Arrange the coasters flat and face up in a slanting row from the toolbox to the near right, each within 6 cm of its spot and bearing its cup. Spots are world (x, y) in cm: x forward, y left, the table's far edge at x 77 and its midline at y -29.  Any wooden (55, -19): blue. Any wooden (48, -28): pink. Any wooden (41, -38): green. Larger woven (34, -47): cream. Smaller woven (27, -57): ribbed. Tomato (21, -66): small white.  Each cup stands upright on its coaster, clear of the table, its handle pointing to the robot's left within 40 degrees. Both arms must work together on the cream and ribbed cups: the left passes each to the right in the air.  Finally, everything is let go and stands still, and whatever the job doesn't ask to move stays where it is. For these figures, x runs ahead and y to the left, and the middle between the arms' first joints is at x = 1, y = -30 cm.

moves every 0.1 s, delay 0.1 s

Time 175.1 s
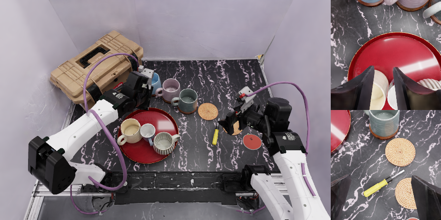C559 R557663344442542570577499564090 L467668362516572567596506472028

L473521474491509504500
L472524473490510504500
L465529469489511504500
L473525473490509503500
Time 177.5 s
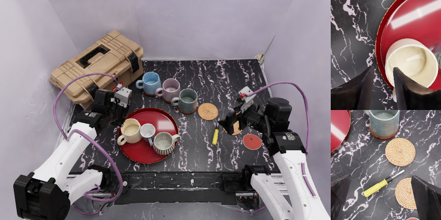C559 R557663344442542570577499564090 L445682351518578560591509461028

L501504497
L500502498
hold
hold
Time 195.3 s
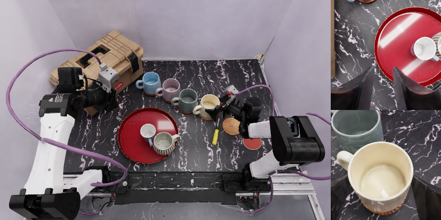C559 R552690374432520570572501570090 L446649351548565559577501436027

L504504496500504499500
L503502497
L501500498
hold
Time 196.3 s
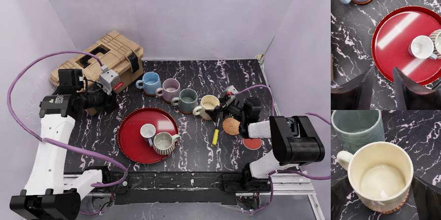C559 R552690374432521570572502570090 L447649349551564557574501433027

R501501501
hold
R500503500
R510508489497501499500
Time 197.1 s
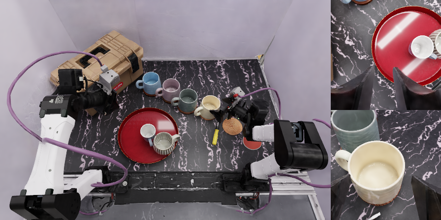C559 R559686370433516573573497568091 L447649349551564557574501433027

R494510460490498498500
R478511457486498497500
R468511456484499496500
R474518464483501496500
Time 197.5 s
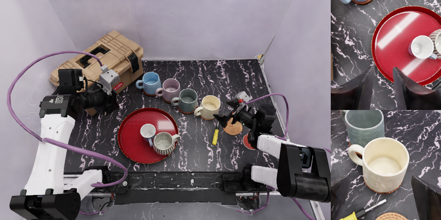C559 R555680361431516570570493571091 L447649349551564557574501433027

R476524466480504495500
R479530469476507495500
R482531473477508495500
R479523475479508494460
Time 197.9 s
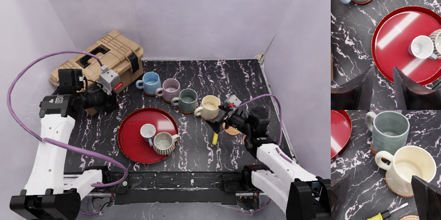C559 R544678351428522566567495575091 L447649349551564557574501433027

R480519480481510492460
R484516485483510493460
R481510487485510492474
R482509490486512491478
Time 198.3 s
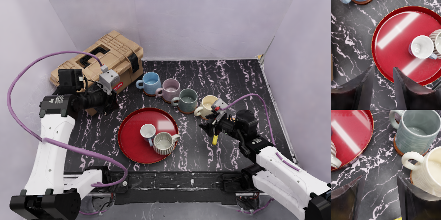C559 R535679345429532563566500575038 L447649349551564557574501433027

R477507490487511491489
R472507491487510490500
R474509496487512489500
R472507498487512488500
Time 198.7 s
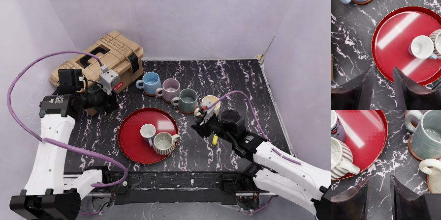C559 R522677341431541560567503574028 L447649349551564557574501433027

R481507499490511490500
R481507501491511490500
R480508501491511490500
R471507501490509489500
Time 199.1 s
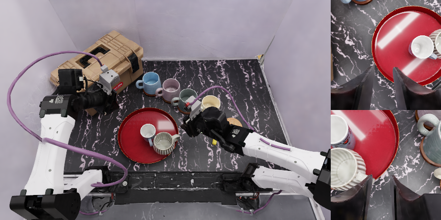C559 R511675341436548560570505571028 L447650349551564557574501433027

R478507500491508490500
R479507503492508490500
R478508504492508489500
R470508505491507488500
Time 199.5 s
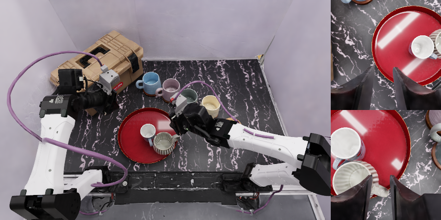C559 R499673342439554558572507569028 L447650349551564557574501433027

R477510503492505489500
R480513503492505488500
R482514504493506488500
R476512506493505488500
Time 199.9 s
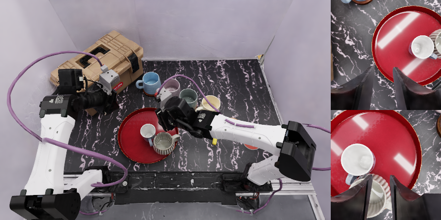C559 R487672344442560555573508568028 L447650349551564557574501433027

R483514503494505489500
R491518501494505489500
R496519500495505489500
R495518501496504490500
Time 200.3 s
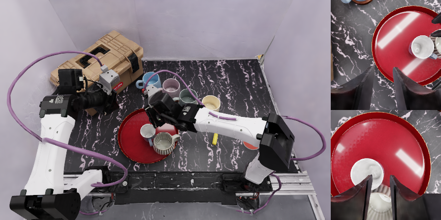C559 R479673346444565552574509567028 L447650349551564557574501433027

R497517501497504490500
R503520498497503491500
R506520497498503491500
R508521496499503492500
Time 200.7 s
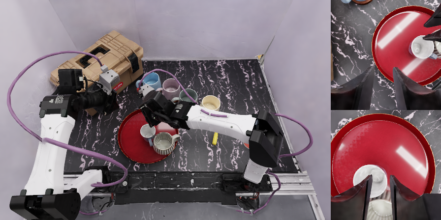C559 R476675348446567551574509567028 L447650349551565557574501433027

R507522496499503492500
R507524496499503493500
R507524497499503493500
R508523497499503493500
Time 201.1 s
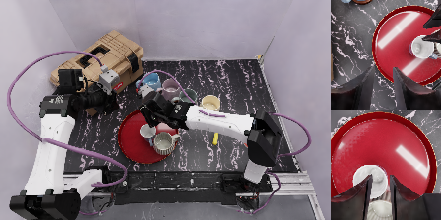C559 R475676347446567551574509567028 L447650349551565557574501433027

R509521497499503493500
R509520496499503493500
R510520496499503493500
R509518497499503493500
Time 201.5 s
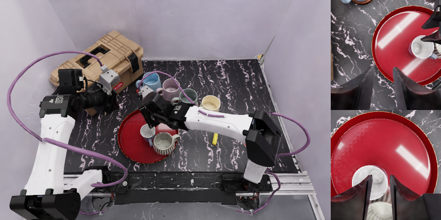C559 R476678347447568551575508566028 L447650349551565557574501433027

R507513498499502494500
R506506499500502496500
R505502499
R502499499
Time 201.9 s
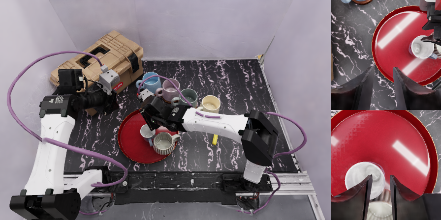C559 R477682347452570552576505564028 L447650349551565557574501433027

R501498499
R501498500
R500497500
R499497500
